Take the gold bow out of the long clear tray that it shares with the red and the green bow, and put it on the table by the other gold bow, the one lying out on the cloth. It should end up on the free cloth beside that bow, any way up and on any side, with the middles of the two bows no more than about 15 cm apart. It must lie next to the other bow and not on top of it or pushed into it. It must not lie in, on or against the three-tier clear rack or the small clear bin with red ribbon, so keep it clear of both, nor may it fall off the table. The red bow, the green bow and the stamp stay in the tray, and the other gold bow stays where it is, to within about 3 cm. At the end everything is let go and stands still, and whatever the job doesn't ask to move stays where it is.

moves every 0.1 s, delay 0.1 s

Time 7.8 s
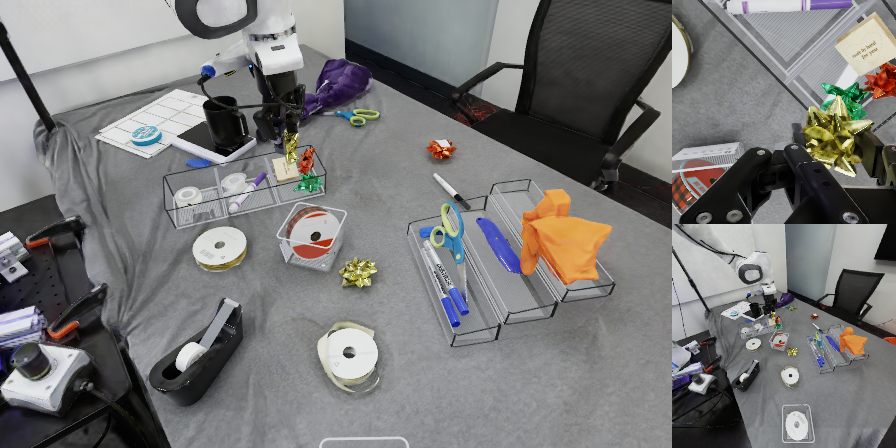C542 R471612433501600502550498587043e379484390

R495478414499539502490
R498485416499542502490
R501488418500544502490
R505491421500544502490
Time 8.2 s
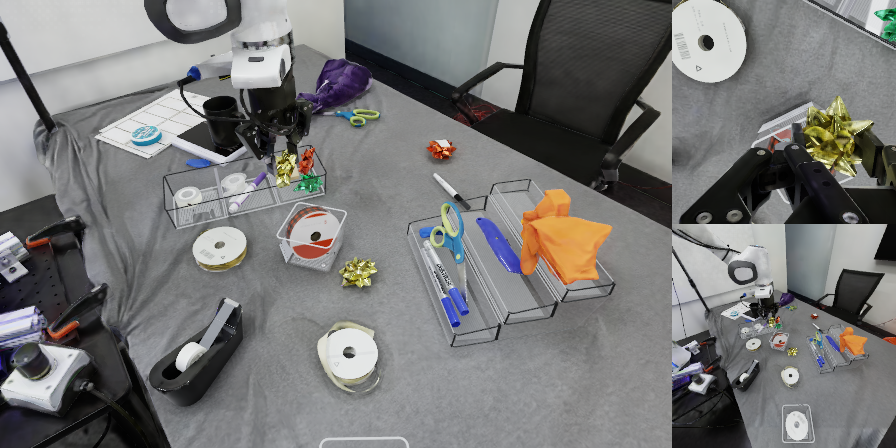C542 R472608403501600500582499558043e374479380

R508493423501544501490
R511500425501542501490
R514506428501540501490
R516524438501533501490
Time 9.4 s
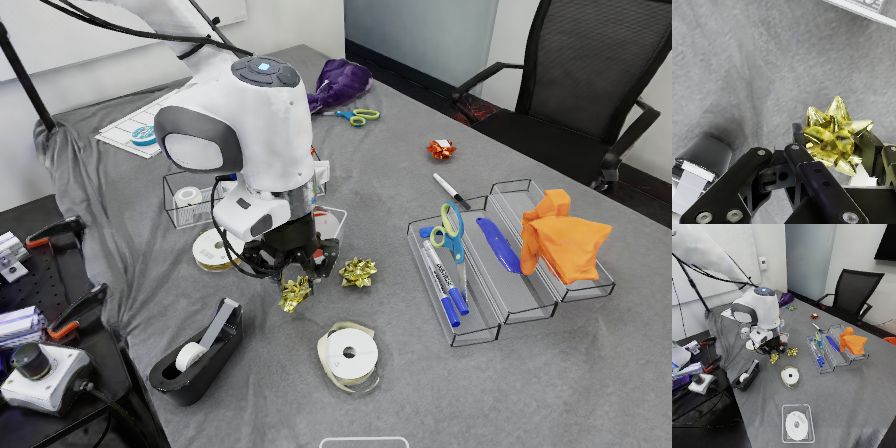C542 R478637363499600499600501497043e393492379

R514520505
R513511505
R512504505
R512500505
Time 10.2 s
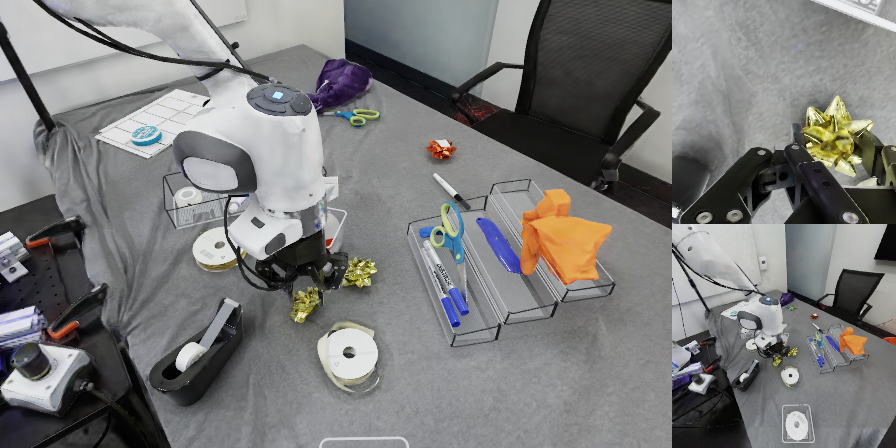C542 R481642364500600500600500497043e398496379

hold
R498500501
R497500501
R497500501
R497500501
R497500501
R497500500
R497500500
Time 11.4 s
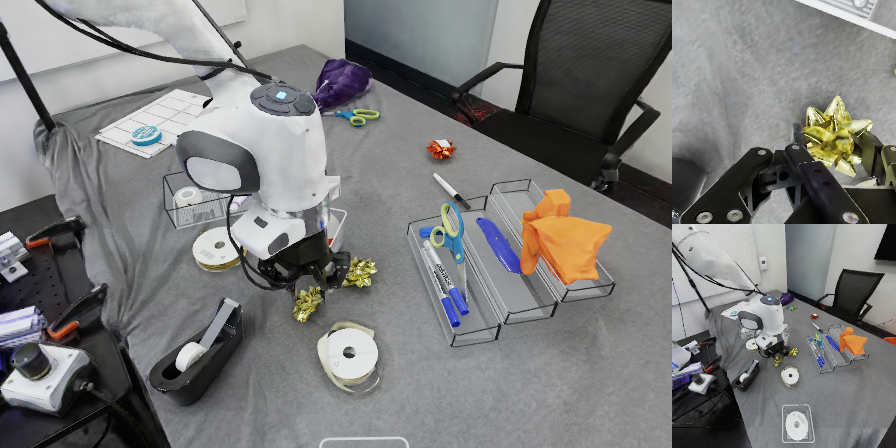C542 R482642364500600501600500497042e398496379

R498500500500500500534
R500500499499500499526
R501498499499500499517
R501498500499500499508
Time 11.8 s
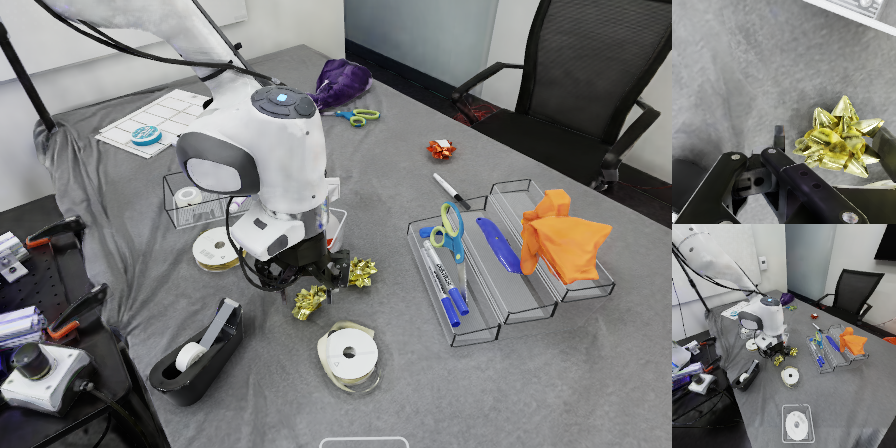C542 R481643364499600501600501497076e398497379

R501498500
R501498500
R501498499
R501498499
R501498498
R501498498
R500498498
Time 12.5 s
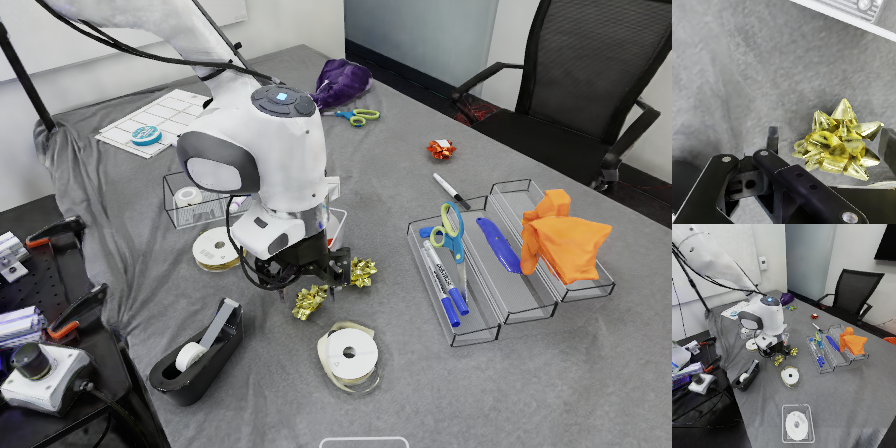C542 R481643364499600501600501497076e398497379

R500489498
R499479499
R499461500
R497446501
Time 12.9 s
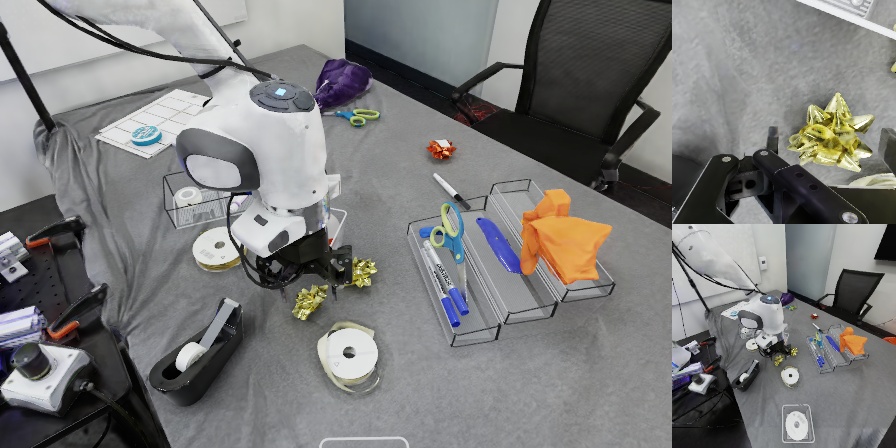C542 R482641364501600499600499497076e397495379

R493436502
R491432502
R489440502502501503500
R489449501502501503500
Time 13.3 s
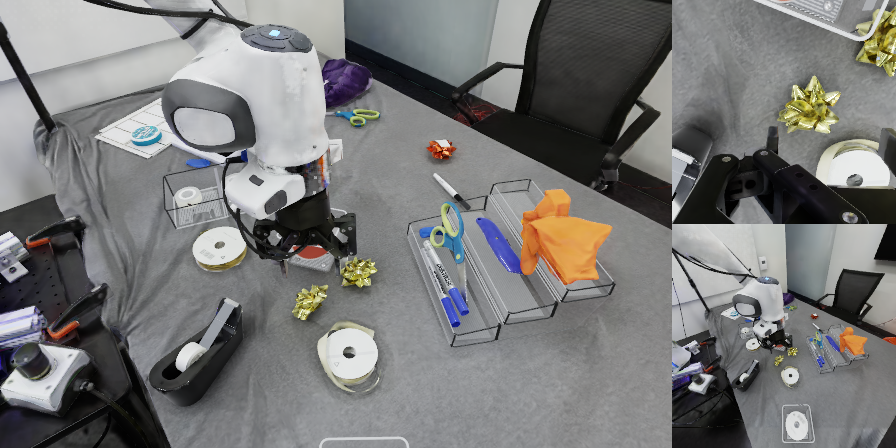C542 R484624364502600499600498498076e390488378

R489468501
R490483500
R491494500
R492499500499500503500
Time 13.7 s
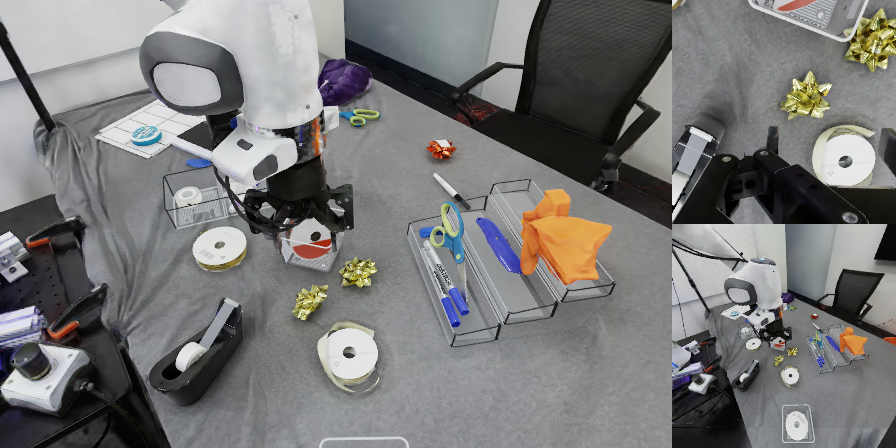C542 R483614364502600501600498497076e383483376

R493500500499500503500
R496499500
R498498500
R500497499
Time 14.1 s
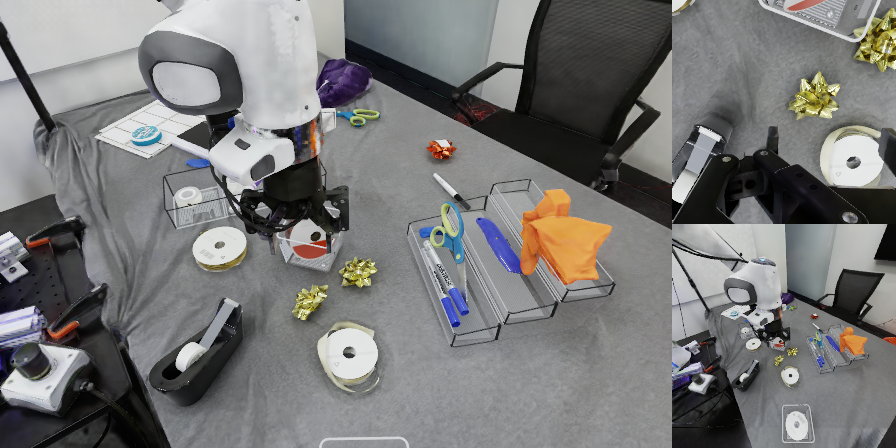C542 R481614364500600500600500497076e383483376

R501497499
R501498500
R502499500
hold
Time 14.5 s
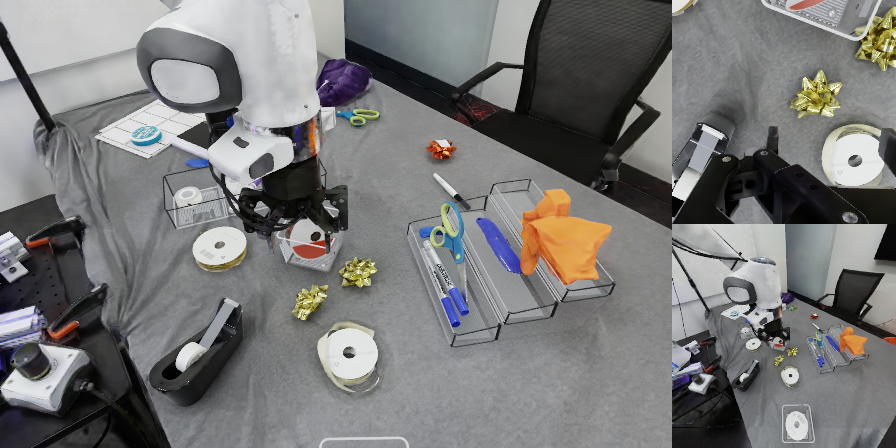C542 R481614364499600501600501497076e383482376

hold
hold
hold
hold
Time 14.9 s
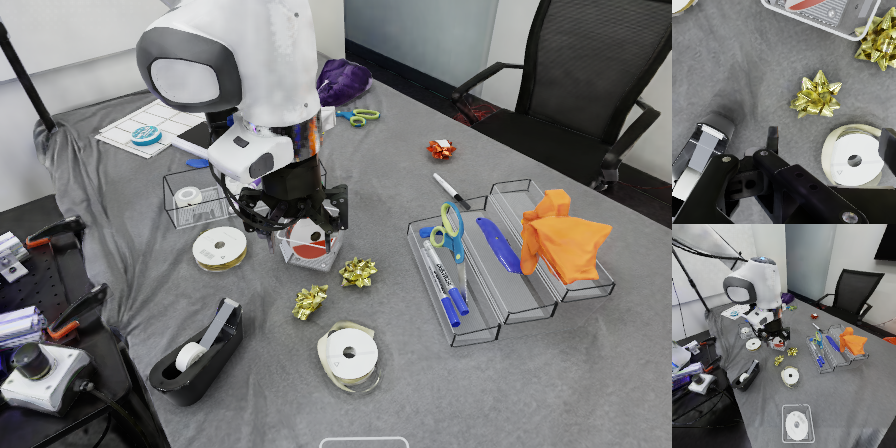C542 R481614364500600501600500497076e383482375

hold
hold
hold
hold
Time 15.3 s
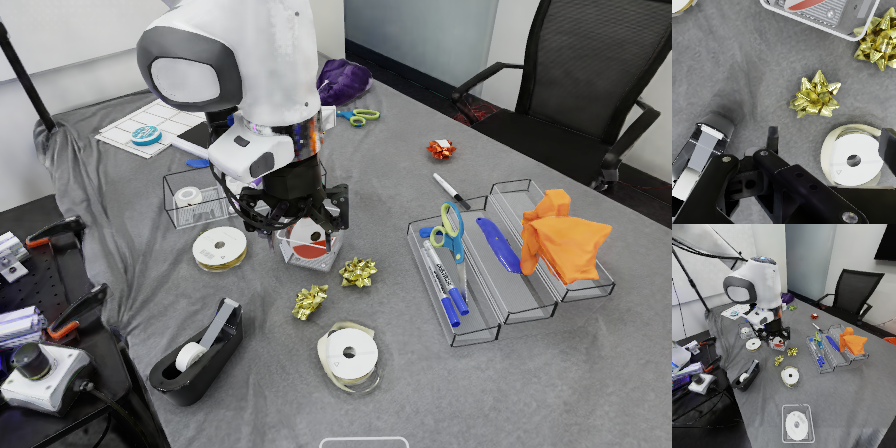C542 R481613364500600501600500497076e383482375

hold
hold
hold
hold
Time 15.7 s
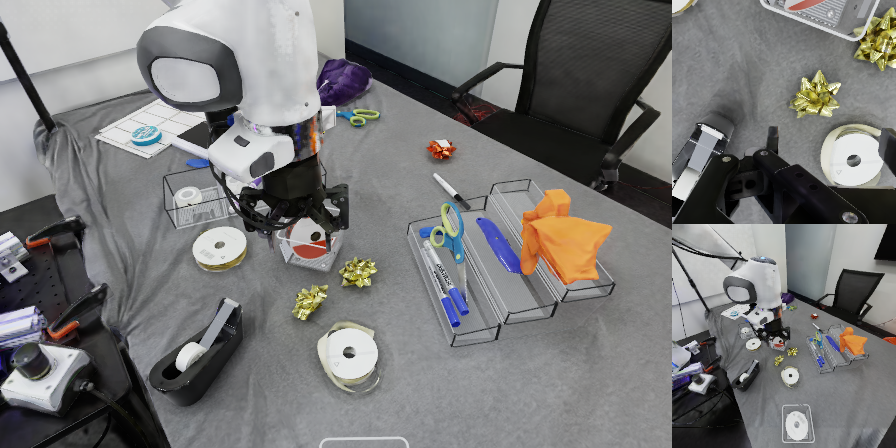C542 R481613364500600501600500497076e383482375

done
